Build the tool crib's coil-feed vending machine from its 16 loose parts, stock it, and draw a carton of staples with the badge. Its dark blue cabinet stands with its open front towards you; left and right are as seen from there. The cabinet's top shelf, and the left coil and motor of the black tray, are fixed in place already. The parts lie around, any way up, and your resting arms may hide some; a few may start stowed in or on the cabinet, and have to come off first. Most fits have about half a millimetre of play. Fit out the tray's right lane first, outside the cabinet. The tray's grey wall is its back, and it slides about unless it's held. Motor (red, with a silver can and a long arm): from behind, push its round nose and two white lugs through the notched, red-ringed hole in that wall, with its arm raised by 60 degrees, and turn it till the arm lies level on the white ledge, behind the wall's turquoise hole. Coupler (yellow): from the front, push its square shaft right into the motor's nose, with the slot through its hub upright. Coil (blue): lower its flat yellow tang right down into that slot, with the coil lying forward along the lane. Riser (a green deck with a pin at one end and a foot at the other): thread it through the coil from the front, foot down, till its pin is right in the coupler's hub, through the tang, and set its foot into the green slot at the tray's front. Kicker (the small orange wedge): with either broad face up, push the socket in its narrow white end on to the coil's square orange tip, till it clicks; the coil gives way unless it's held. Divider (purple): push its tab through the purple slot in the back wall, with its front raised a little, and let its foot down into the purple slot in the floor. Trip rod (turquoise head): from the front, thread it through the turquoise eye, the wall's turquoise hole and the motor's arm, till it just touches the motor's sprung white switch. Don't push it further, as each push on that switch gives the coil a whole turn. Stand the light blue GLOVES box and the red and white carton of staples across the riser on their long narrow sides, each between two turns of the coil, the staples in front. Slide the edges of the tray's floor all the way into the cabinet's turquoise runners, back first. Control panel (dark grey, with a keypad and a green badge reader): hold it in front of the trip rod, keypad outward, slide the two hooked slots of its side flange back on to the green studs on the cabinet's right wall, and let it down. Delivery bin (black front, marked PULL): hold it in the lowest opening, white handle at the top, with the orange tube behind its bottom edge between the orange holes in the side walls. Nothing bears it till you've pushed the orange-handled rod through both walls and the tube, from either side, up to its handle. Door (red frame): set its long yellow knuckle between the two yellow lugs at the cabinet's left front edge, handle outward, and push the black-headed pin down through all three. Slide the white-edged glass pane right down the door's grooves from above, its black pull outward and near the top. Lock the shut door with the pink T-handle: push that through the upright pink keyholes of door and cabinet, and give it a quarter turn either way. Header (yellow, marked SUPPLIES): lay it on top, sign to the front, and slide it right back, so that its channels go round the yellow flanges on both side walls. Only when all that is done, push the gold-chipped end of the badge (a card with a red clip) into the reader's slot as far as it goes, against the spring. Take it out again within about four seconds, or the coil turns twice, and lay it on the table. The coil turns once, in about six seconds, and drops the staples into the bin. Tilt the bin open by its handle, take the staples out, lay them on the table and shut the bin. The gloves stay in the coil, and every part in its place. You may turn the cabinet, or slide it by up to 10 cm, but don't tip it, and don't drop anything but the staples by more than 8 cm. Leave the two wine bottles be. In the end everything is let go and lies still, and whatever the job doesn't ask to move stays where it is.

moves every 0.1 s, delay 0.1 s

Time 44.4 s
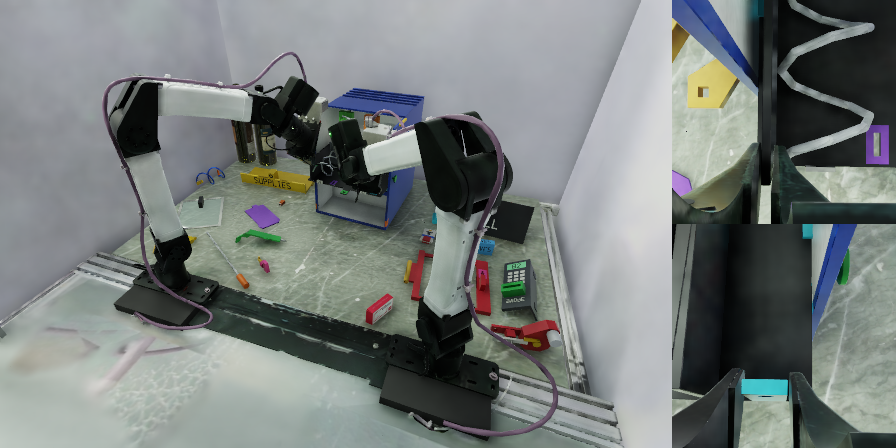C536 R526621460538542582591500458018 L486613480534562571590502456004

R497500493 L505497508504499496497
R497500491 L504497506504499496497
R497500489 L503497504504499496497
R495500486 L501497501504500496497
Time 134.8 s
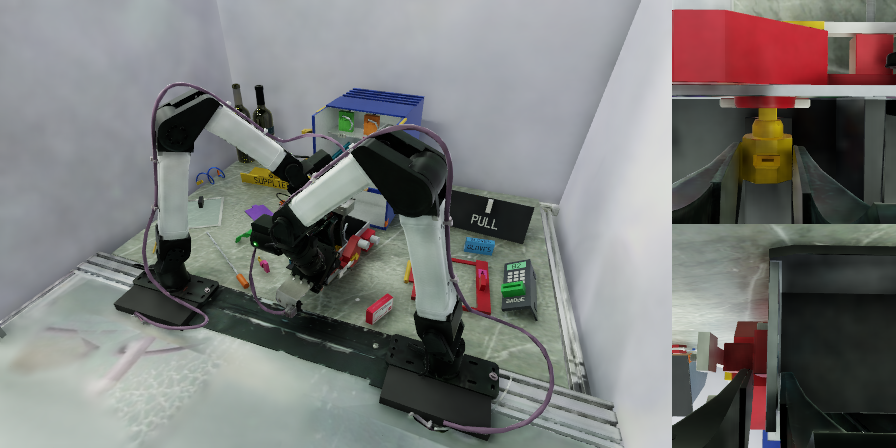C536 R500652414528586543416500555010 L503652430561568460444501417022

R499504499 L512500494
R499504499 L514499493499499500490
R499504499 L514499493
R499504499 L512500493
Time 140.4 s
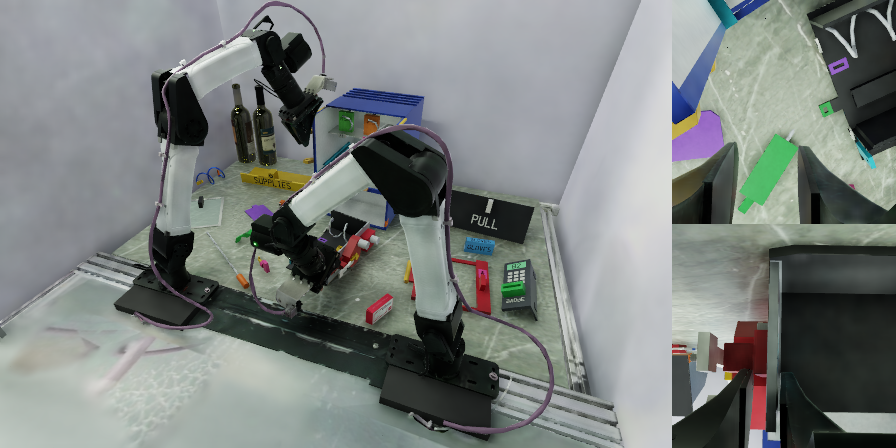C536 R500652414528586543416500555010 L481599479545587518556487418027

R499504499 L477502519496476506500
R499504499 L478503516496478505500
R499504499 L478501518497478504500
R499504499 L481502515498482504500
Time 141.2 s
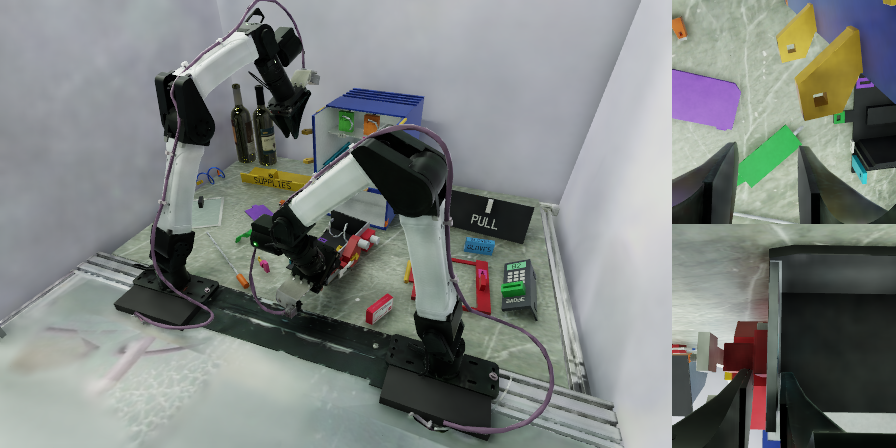C536 R500652414528586543416500555010 L473598488534590527579488440027

R499504499 L486503512499487503500
R499504499 L487502511499487502500
R499504499 L487502511500488502500
R499504499 L488502508500490502500
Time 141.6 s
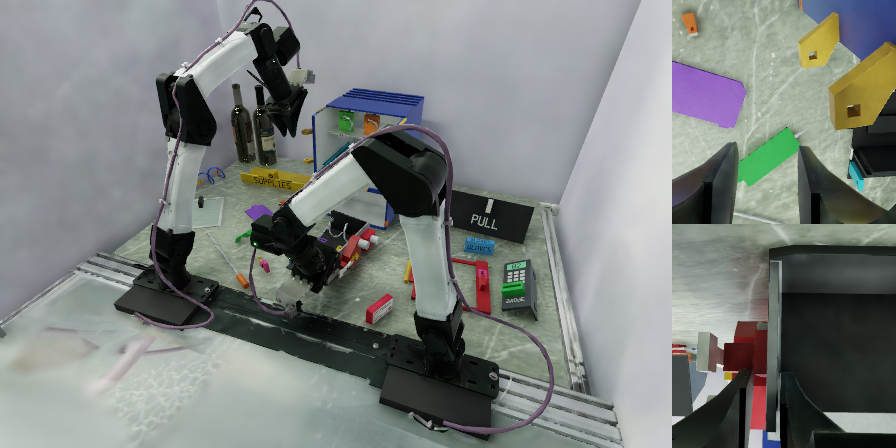C536 R500652414528586543416500555010 L471598490531590529584489446027

R499504499 L490502507500492502500
R499504499 L492502505500493502500
R499504499 L493502505500494502500
R499504499 L493502505500495502500
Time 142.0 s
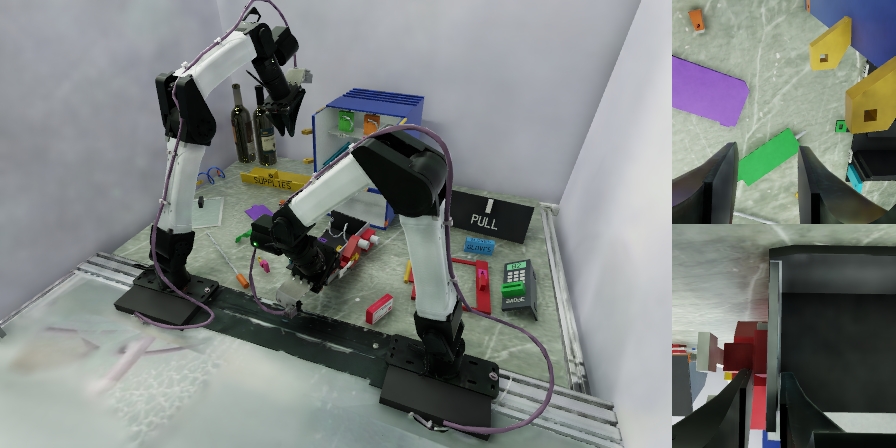C536 R500652414528586543416500555010 L470598491530591530586489449027

R499504499 L494502505500495502500
R499504499 L494502504500496502500
R499504499 L496502503500497501500
R499504498 L498501501
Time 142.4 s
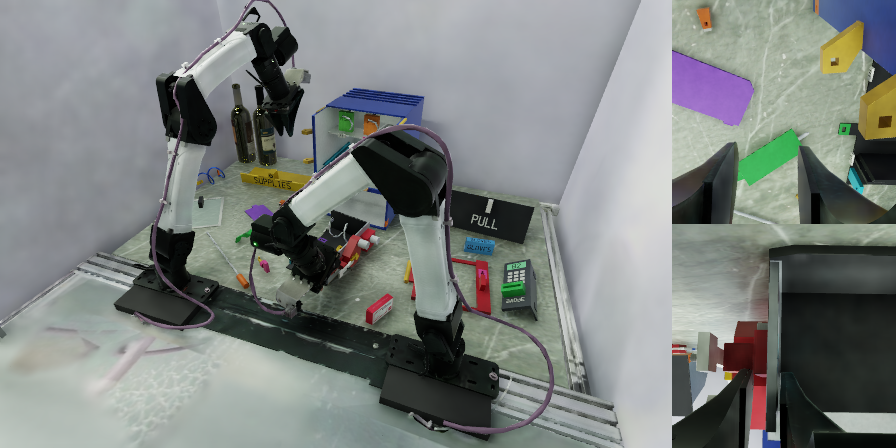C536 R500652414528586543416500555010 L468598492527591531587490452027

R499504499
R499504499
R499504499
R499504498 L492501507500492501500
R499504499 L483501516500484501500
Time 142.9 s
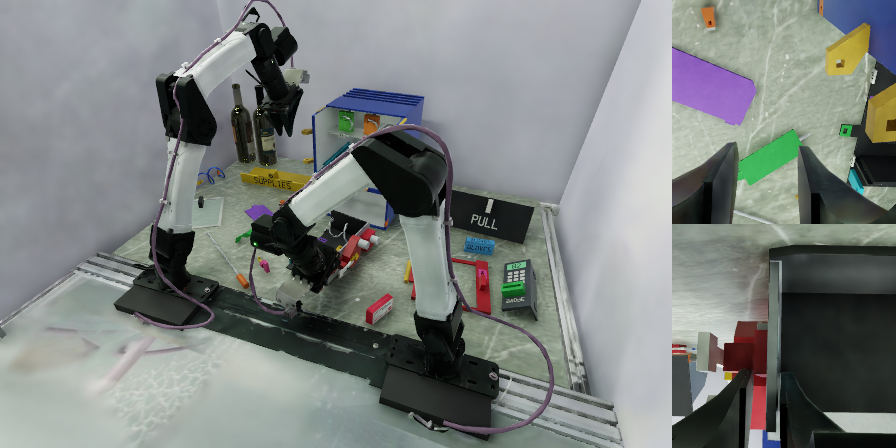C536 R500652414528586543416500555010 L468598492526591532588490454027

R499504499 L475502523501477502500
R499504499 L470503527501473502500
R499504498 L469504526501472502500
R499504499 L470503524502472502500
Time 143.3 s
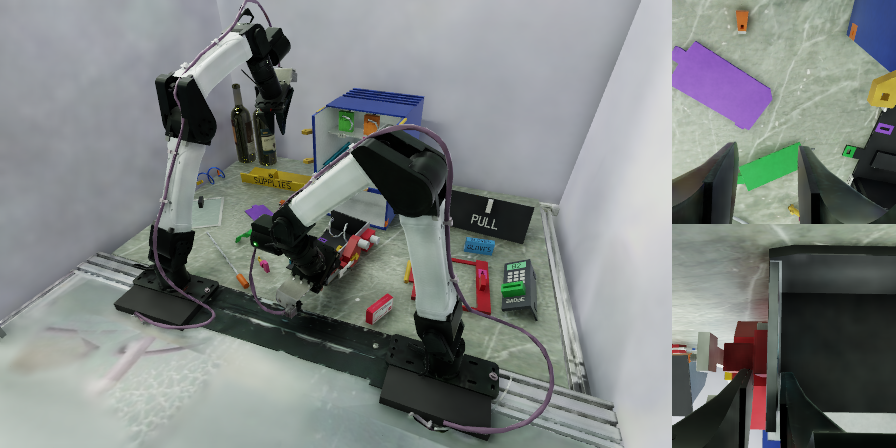C536 R500652414528586543416500555010 L461600499518591537596492473027

R499504499 L469505524503471502500
R499504499 L469506523504471502500
R499504499 L467508524504471502500
R499504499 L467511525505471502500
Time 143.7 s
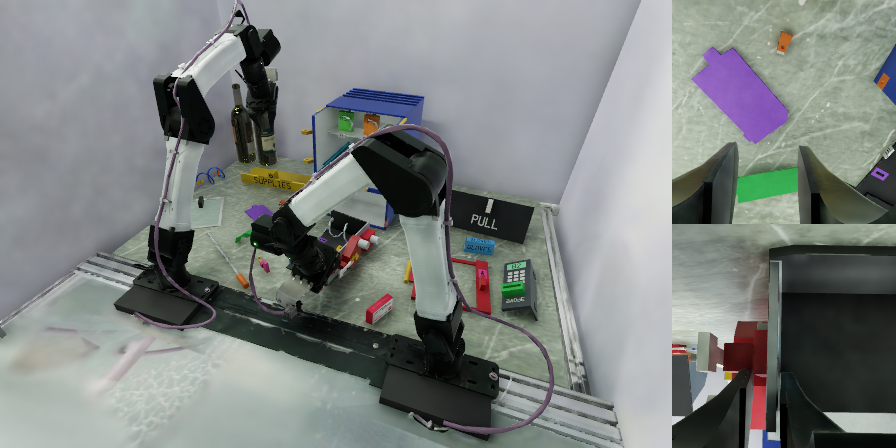C536 R500652414528586543416500555010 L451601505505591541600494500027

R499504499 L466513526506471501500
R499504498 L466515527507471501500
R499504499 L465514526508471501500
R499504499 L464510526511471501500
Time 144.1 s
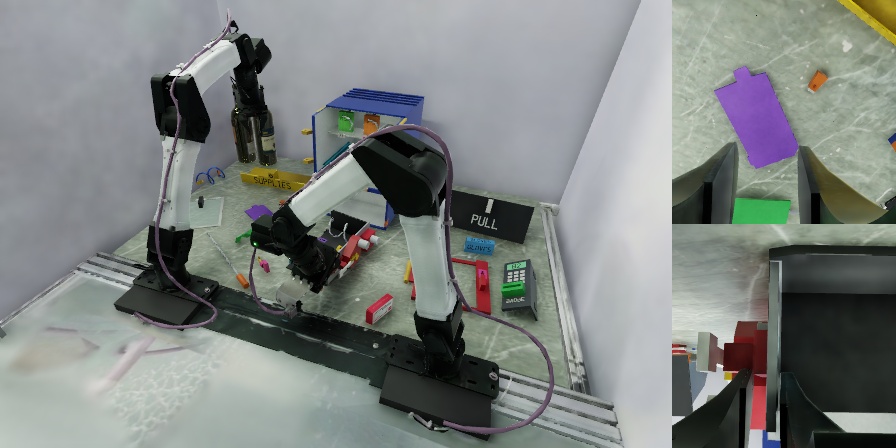C536 R500652414528586543416500555010 L440607511491591541596497528027

R499504499 L463510525512471502500
R499504499 L462510524513471502500
R499504499 L461508523515471502500
R499504499 L460507522516472502500
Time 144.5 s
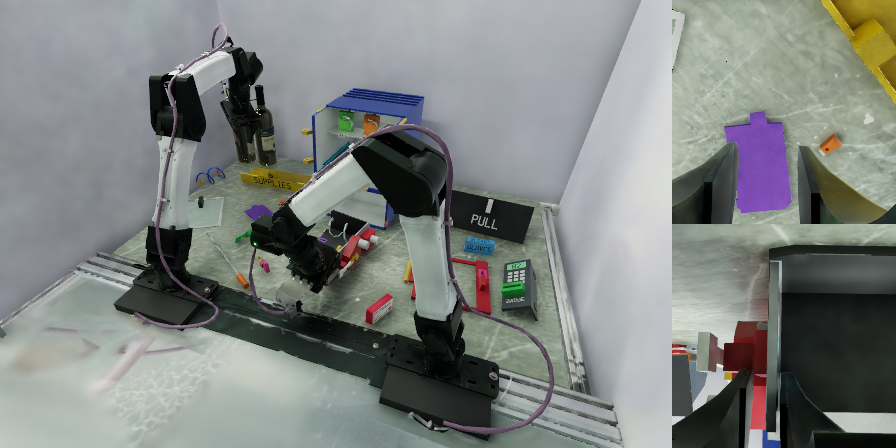C536 R500652414528586543416500555010 L429615517477589540585498553027

R499504499 L471499517514479501500
R499504499 L471498517515480502500
R499504499 L470499517516479502500
R499504499 L473501512513482502500
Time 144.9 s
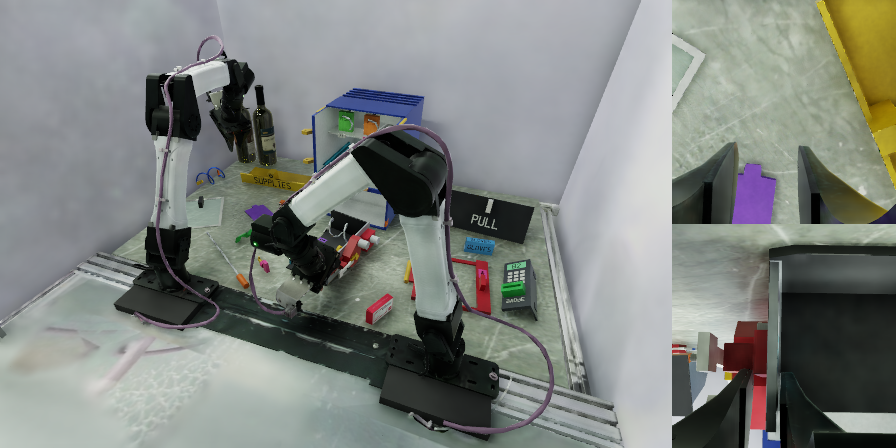C536 R500652414528586543416500555010 L420621521466585540571496570027

R499504498 L469506512513481503500
R499504499 L468507514514480503500
R499504499 L471508512513482503500
R499504499 L470511512513482504500
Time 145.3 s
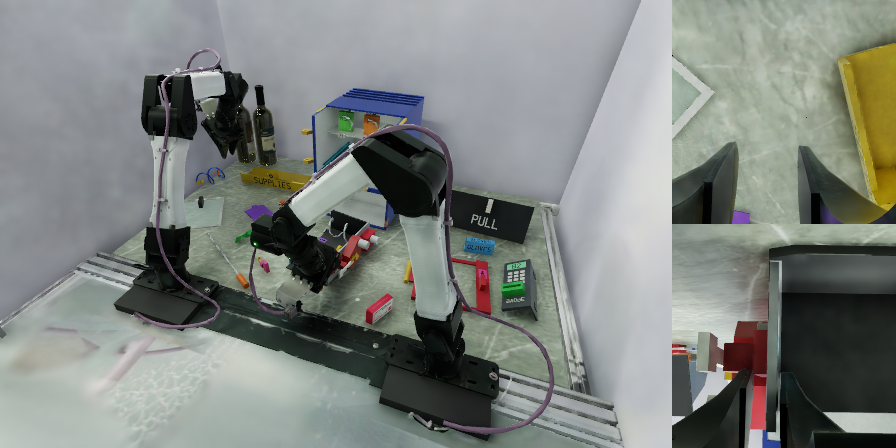C536 R500652415528586543416500555010 L411628523458582538558492581027

R499504499 L469514512514482504500
R499504499 L469519511513482504500
R499504498 L477511510511487504500
R499504499 L481508511511489504500
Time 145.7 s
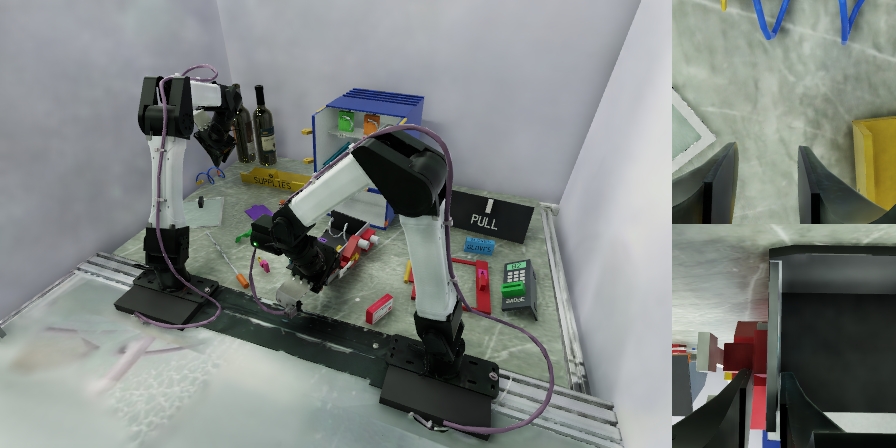C536 R500652415528586543416500555010 L403636524450579536544488589027

R499504499 L486510510509492504500
R499504499 L487516506506493504500
R499504499 L487516504505493504500
R499504498 L487514504504494504500
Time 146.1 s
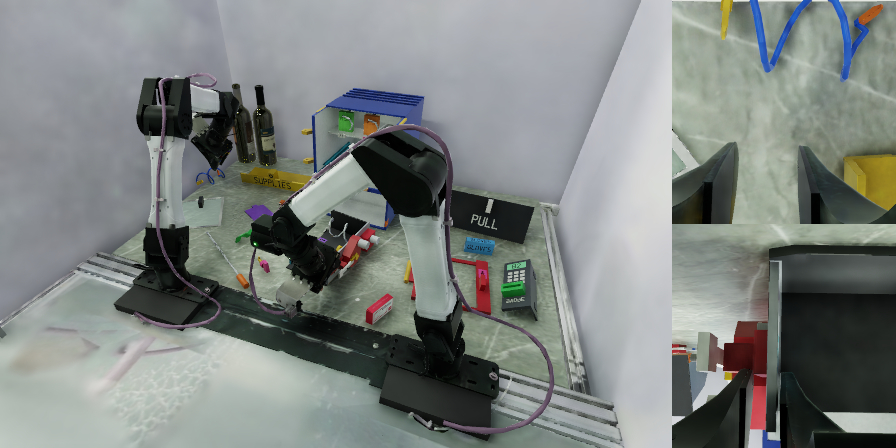C536 R500652415528586543416500555010 L400639526447576537538482591027

R499504499 L489514503503495503500
R499504499 L490513502502496503500
R499504498 L490513502502496503500
R499504498 L491513501502496504500
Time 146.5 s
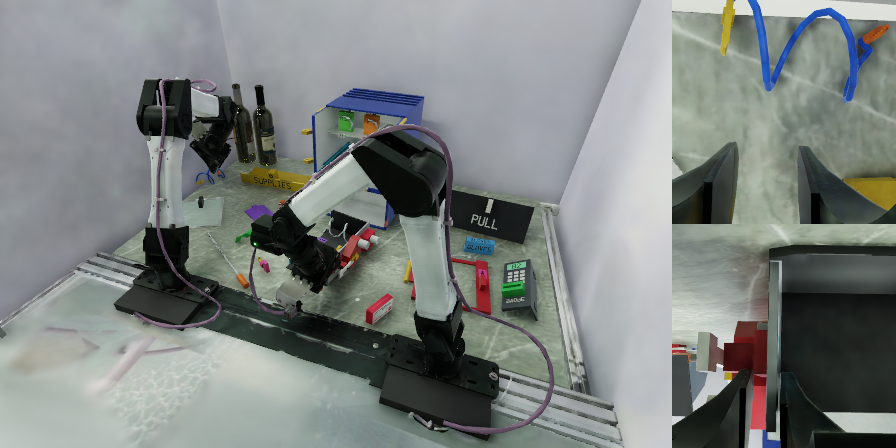C536 R500652415528586543416500555010 L398642527445575537534479592027

R499504499 L491513501501496504500
R499504499 L492511500501497504500
R499504499 L493508500501498503500
R499504499 L494505499501498503500
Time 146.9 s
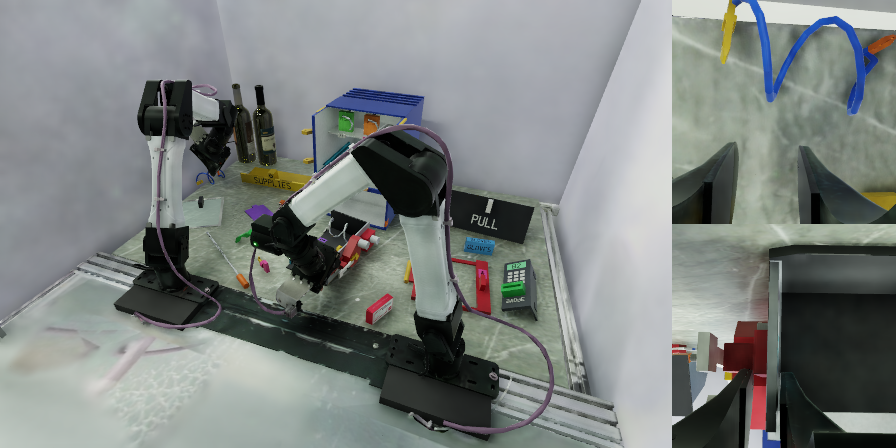C536 R500652415528586543416500555010 L397645527444574537532479592027

R499504498 L494503499500498503500
R499504499 L495502499500498503500
R499504498 L495502499500499503500
R499504498 L496502499500499503500
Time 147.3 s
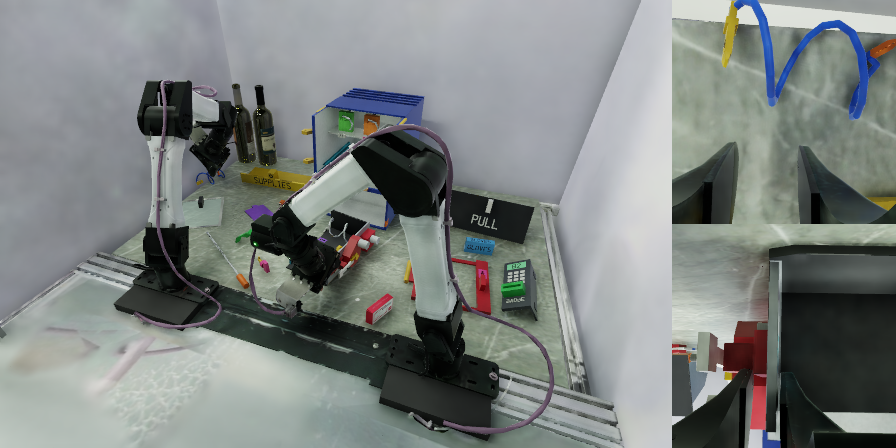C536 R500652415528586543416500555010 L396645527443574537532478592027

R499504499 L497503499
R499504499 L498502499
R499504499 L499502499
R499504499
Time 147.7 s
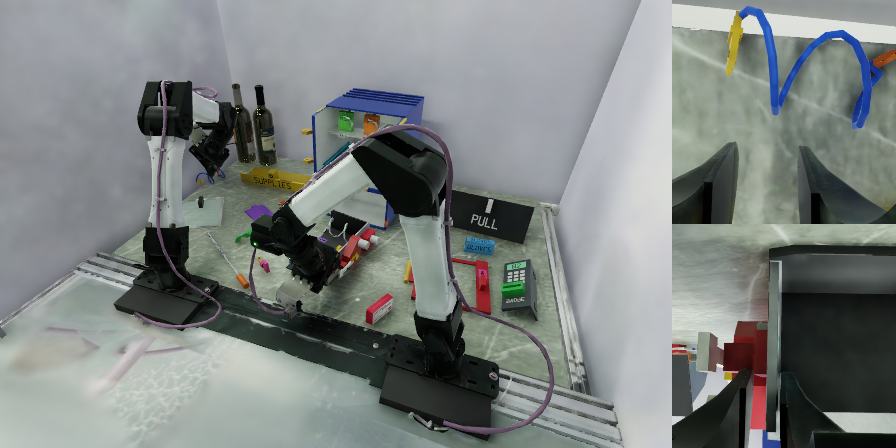C536 R500652415528586543416500555010 L395646527441572537531478593027

R499504498
R499504498
R499504498
R499504499
R499504499 L495505504
R499504498 L491509508501500499500
R499504499 L488511510
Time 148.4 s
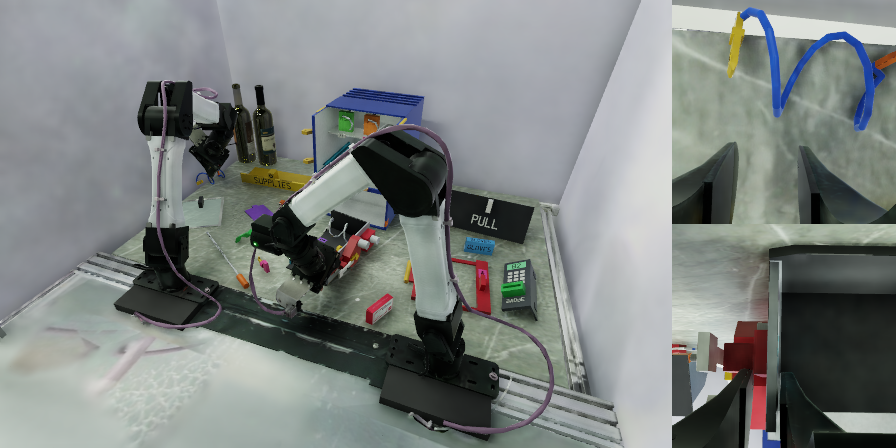C536 R500652415528586543416500555010 L395646527441572536531478593027

R499504499 L489511510
R499504498 L493509509
R499504499 L497507508
R499504498 L501504507
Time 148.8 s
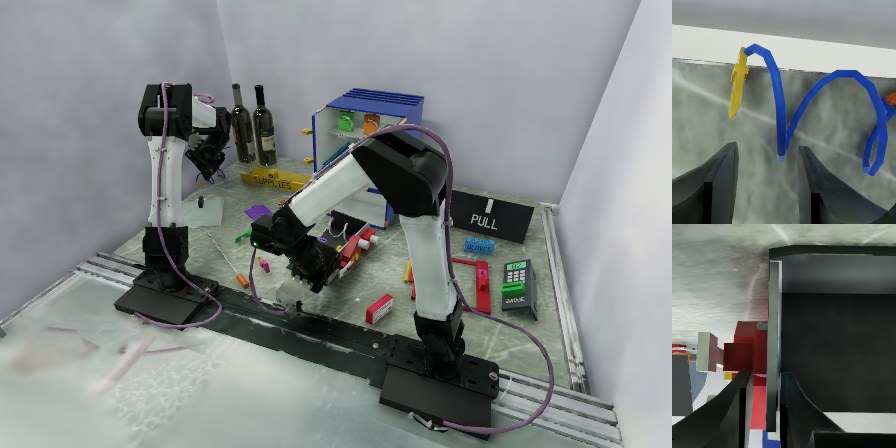C536 R500652415528586543416500555010 L390650529440572535529479593027

R499504498 L501504506
R499504499 L500505506
R499504499 L499507506
R499504498 L498508506
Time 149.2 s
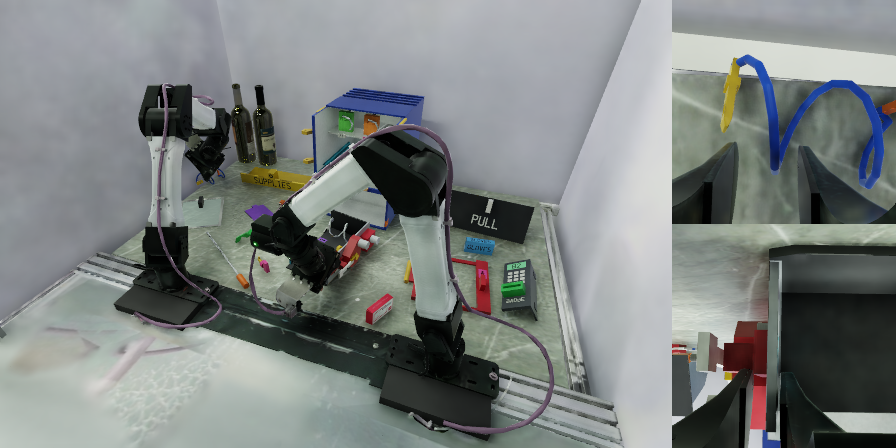C536 R500652415528586543416500555010 L389651530439571536529478593027

R499504498 L500505505
R499504499 L503502505500502498500
R499504499 L505500504500502498500
R499504499 L505500504500502498500
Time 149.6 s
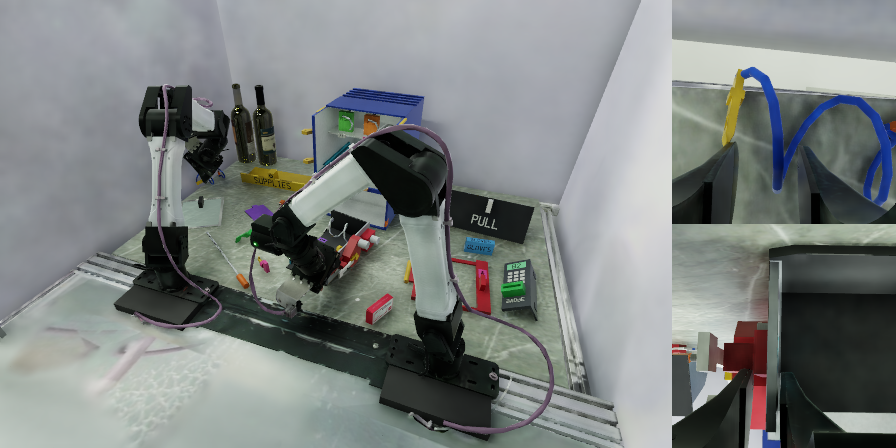C536 R500652415528586543416500555010 L387653531439571535529479593027

R499504498 L505499504501502498500
R499504498 L505498504501502498500
R499504499 L505498504501502498500
R499504499 L504498504
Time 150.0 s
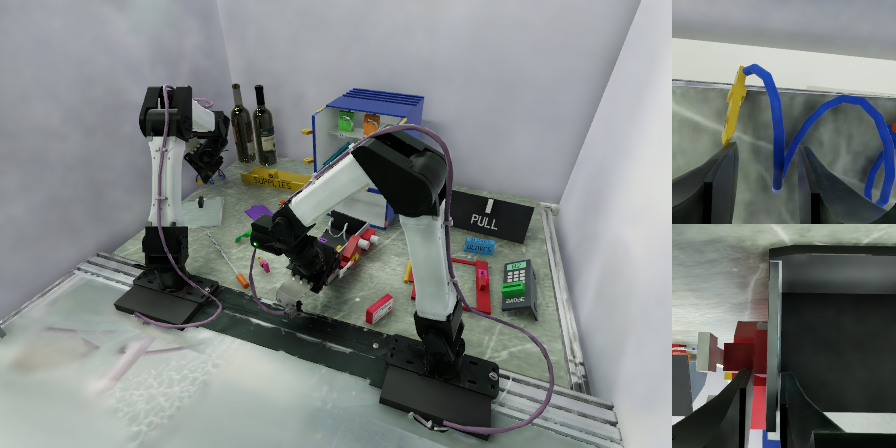C536 R500652415528586543416500555010 L388654531440572535529479593027

R499504499 L503497504
R499504499 L503497503
R499504498 L502496503
R499504498 L501496503
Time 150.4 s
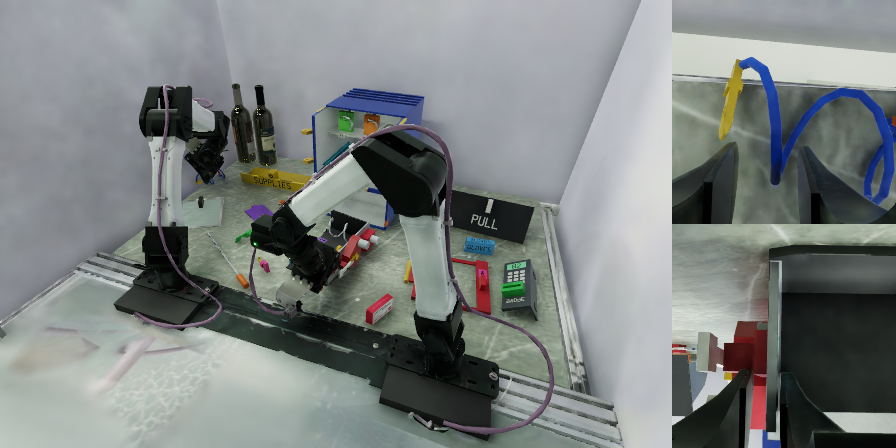C536 R500652415528586543416500555010 L388654531441572536530479593027

R499504498 L501496503
R499504499 L500497502
R499504499 L500498501
R499504498
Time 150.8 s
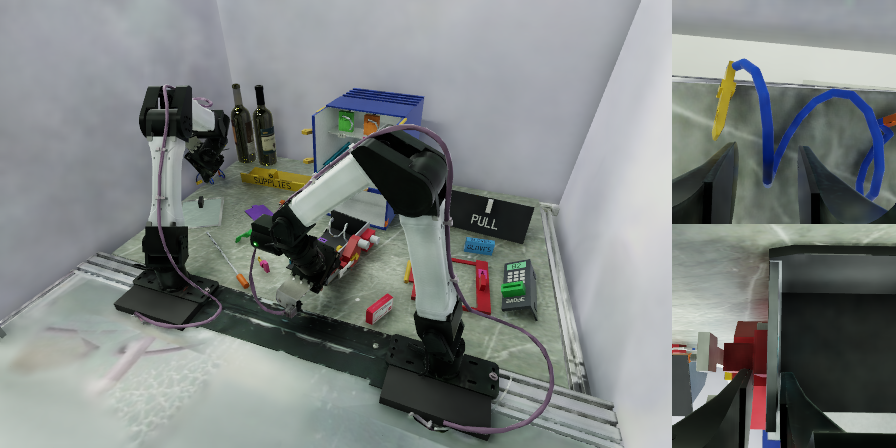C536 R500652415528586543416500555010 L388653531441572536530478593027

R499504498
R499504498 L500499500500500500473
R499504499 L500499500500500500473
R499504498 L500499500500500500484
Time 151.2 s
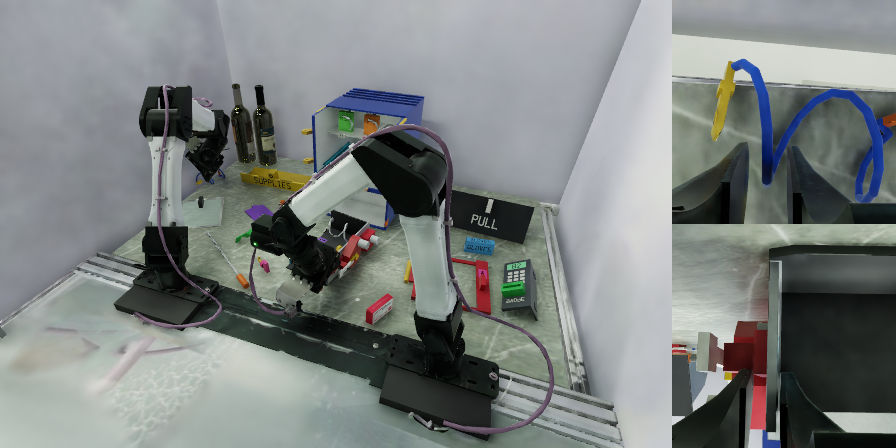C536 R500652415528586543416500555010 L388653532441572536530478593010

R499504499
R499504499
R499504498
R499504498
R499504498
R499504498
R499504498
R499504499
R499504498
R499504498
R499504498
R499503499499500500514
R499501500500500500512
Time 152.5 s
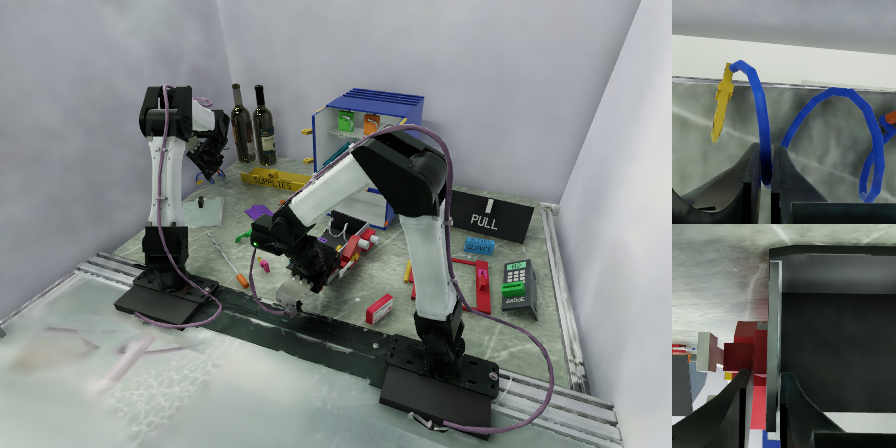C536 R500652415528586543416500555010 L388653532441572537530478593004

R499501500500500500511
hold
R501501498
R502501498
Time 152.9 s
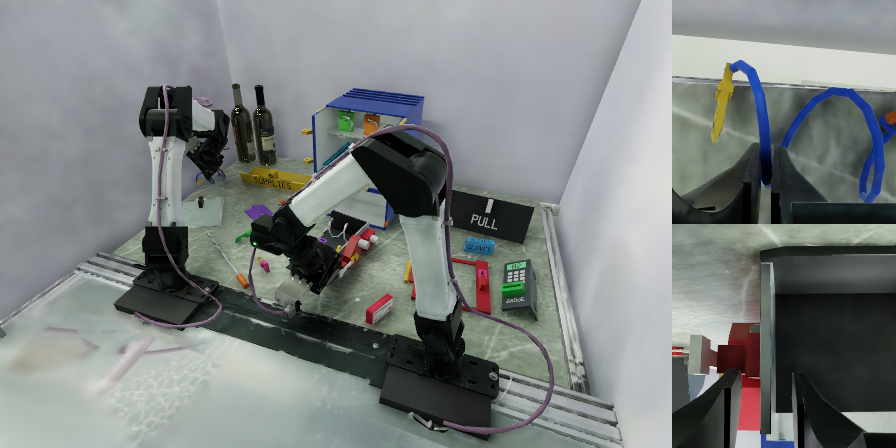C536 R499653415527586544416499555021 L388653532441572537530478593004

R502501498
R502501498
R501500499
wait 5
R497489496 L500487499
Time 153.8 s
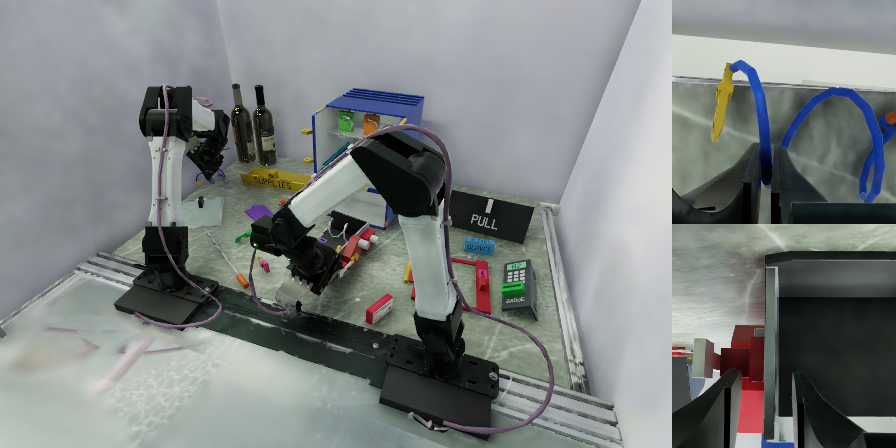C536 R499653415528586543416500555021 L388653532441572536530478593004

R494478491 L500475499
R491468488 L511469491505507501497
R486460485501501504500 L521468482511513502497
R488466488502501505500 L520474481510513502497
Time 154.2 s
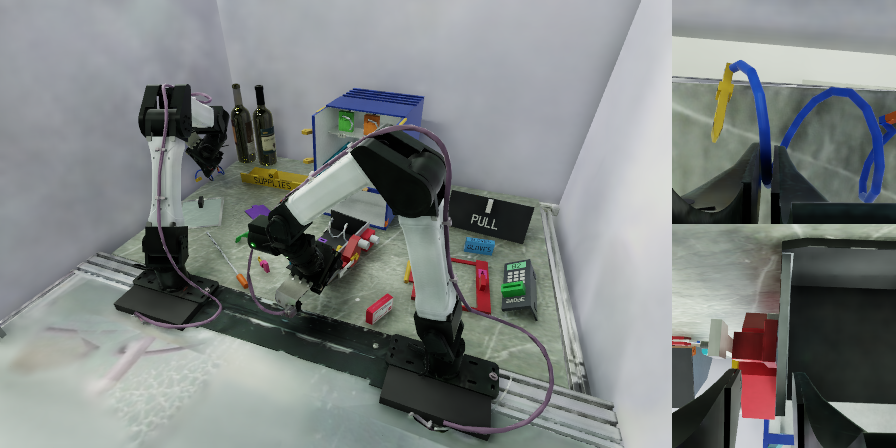C536 R499650413531585542416503554021 L389650530441572537532478592004

R492461486501502508500 L524475488513514502497
R495458483500503511500 L524478497516514502497
R494453481499503514500 L524486490514515502497
R493447481499503518500 L526484487515516502497
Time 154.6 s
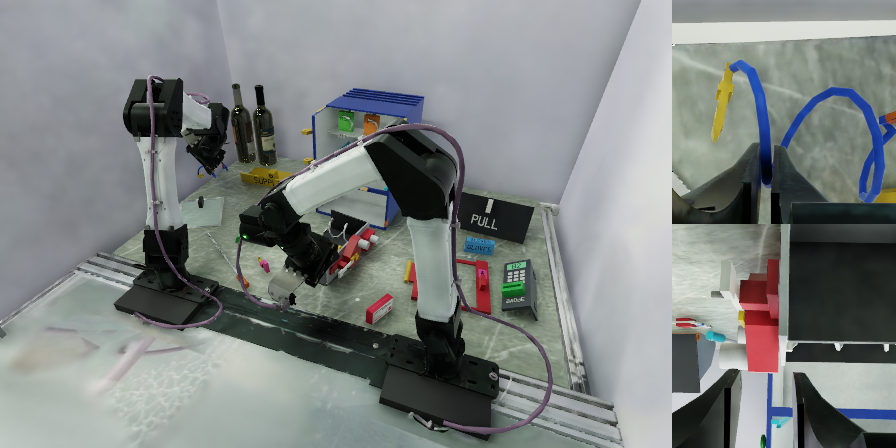C536 R497641409528586542417500555021 L395644523445567550544472585004

R494446482498504519500 L527477492517517502497
R496448484497504519500 L526475493518517502497
R497448485497504521525 L528475491518518502497
R499449487496504522525 L530476489519518502497
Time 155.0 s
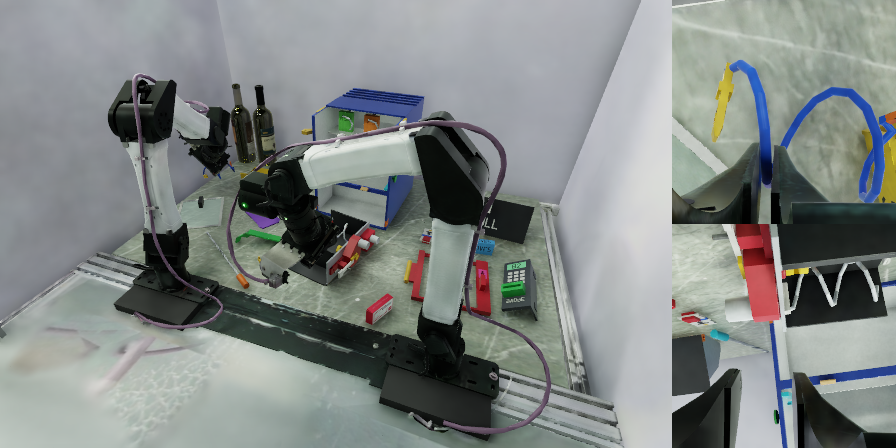C536 R496626405514590541419487558024 L402640516453560564557465574004

R500455489496504521518 L528479490517517502497
R500453493496504522500 L530477489518518502497
R501453496496505524500 L531474488519519502497
R501461497497504521500 L527478489516516502497
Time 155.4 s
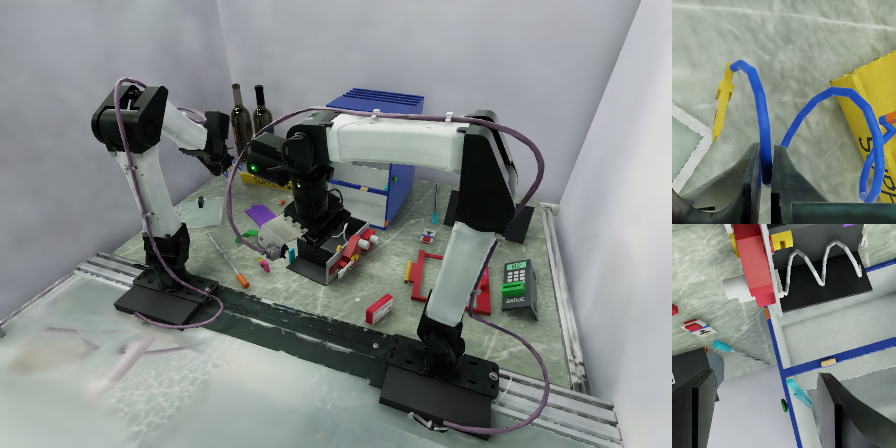C536 R496613403500593537424475560046 L409636511463551578569459560004

R501457499497504523500 L530475487518518502497
R501455500497504525500 L532474485519520502497
R498463501497503521500 L526482486515516501497
R499460503498502524500 L529478484516518502497
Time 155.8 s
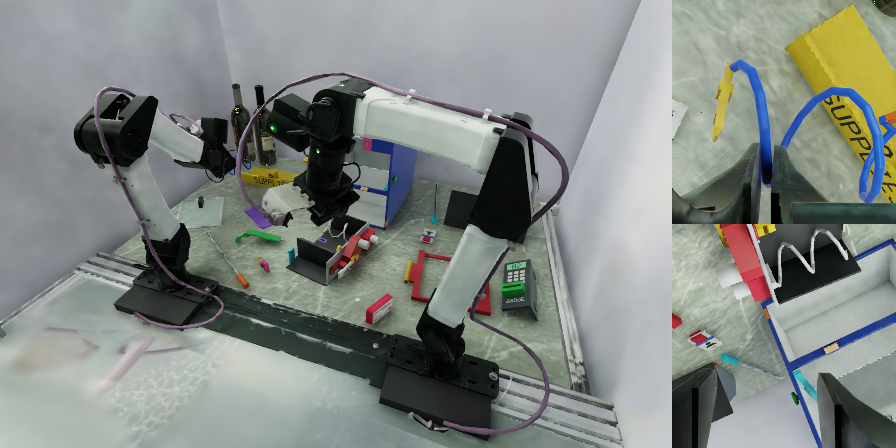C536 R499602404485592536434464566046 L417631505475540588578454542004

R499458503497501525500 L532474484518519502497
R498465504498501522500 L527481485515516501497
R498459506499500525500 L530478482517518501497
R498459506499499526500 L531476481518519501497
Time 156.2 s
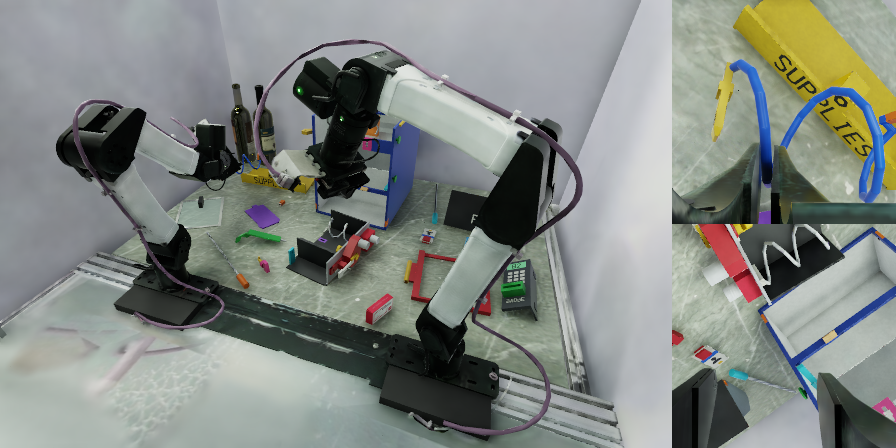C536 R501594406472590534445456571046 L424626499488529595584452525004

R495465506500498523500 L527482482515516502497
R497461510501499525500 L530478480516518502497
R496460511501498527500 L532475479518519502497
R494463510502497524500 L526482481515516501497
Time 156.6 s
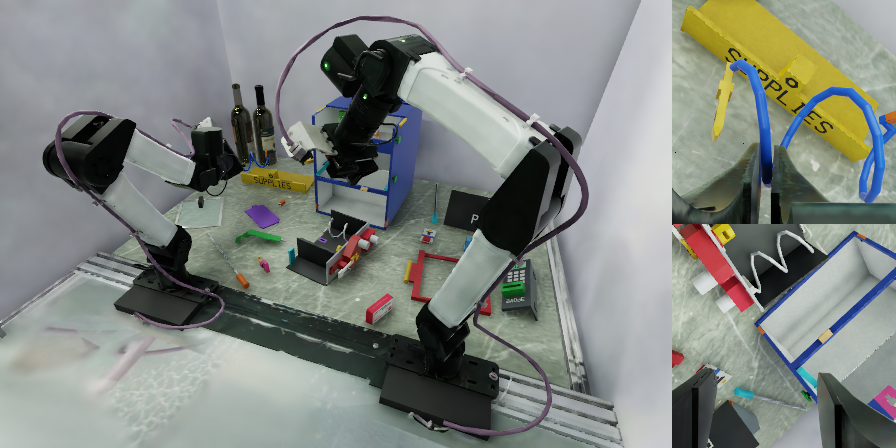C536 R504587409459585532456450575046 L431622494502518598588453507004

R496460515503498526500 L529480478516518502497
R495460516503496528500 L531477477517520502497
R493463514504496525500 L526482479515517501497
R496463522505497526500 L529479476516519501497
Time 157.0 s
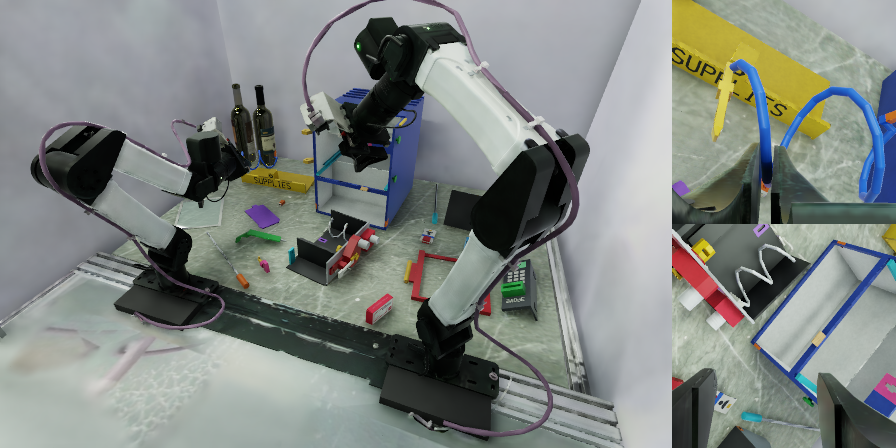C536 R509581414446577533471446579046 L438618488517507598589455488004

R493464526505495528500 L531478474517520502497
R492468524505495524500 L527482477514517502497
R496472531506496524500 L527481475515517501497
R494475533507494523500 L525482476515517501497
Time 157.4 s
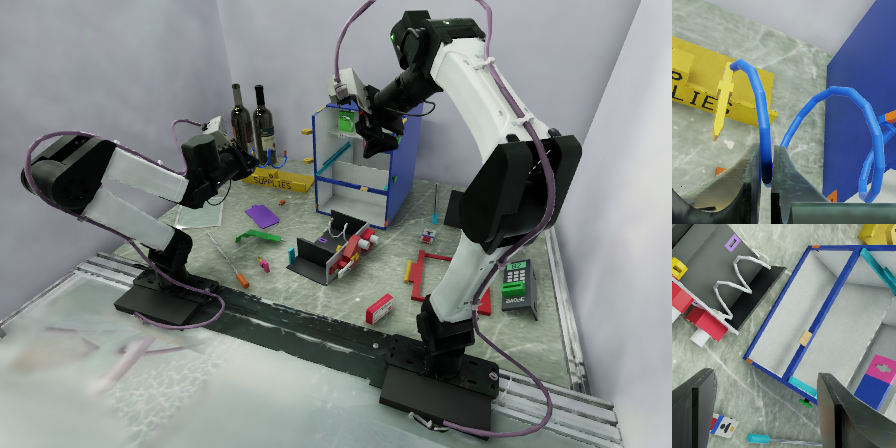C536 R512578421435568534485445582046 L446613482532497595586459469004

R497477535508495523500 L525485475515517502497
R497479528508496518500 L530481471517520502497
R490479514509494513500 L533478467519522502497
R487480504509493509500 L526481472516518501497
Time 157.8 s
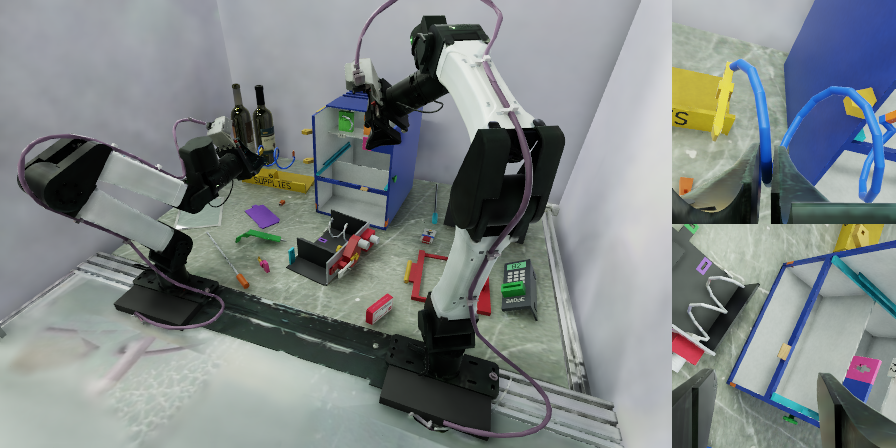C536 R515576430426558535495444582046 L453610477546488588581466453004

R489483502508494507500 L527480469517519501497
R490484502507495506500 L528478467518520502497
R491485502507495506500 L524483471515517501497
R492487501506496505500 L526482469516518502497
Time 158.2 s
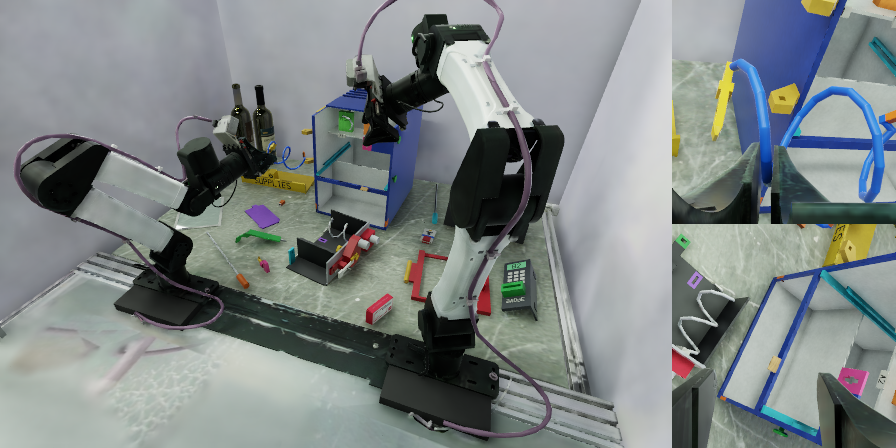C536 R513574431423554534495441581046 L461605470560480577573474436004

R495490500505497503500 L527480467517519502497
R497494499503498502500 L523484472515517501497
R500497498 L525481470516519501497
R501499498 L527478469517520501497
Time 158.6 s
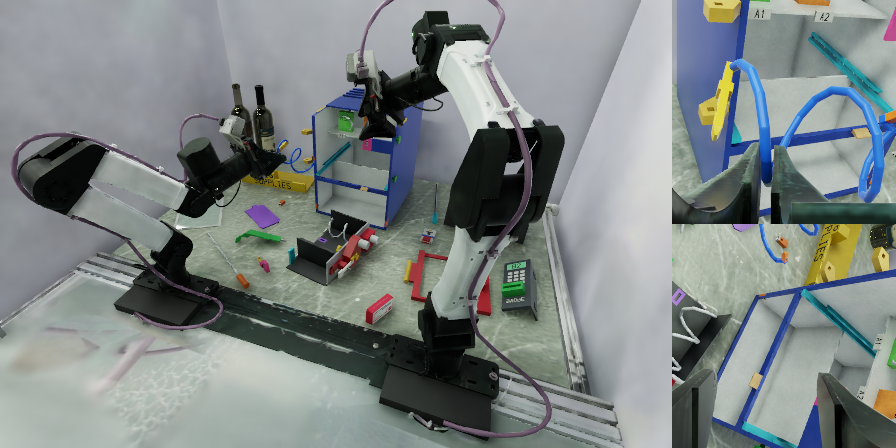C536 R512572431420549534495437578046 L468602463572474565563484424004

R501501498 L523478472515517500497
R501502499 L527473469518519499497
R501503500 L528472468519520500497
R501503500 L523477473516517499497
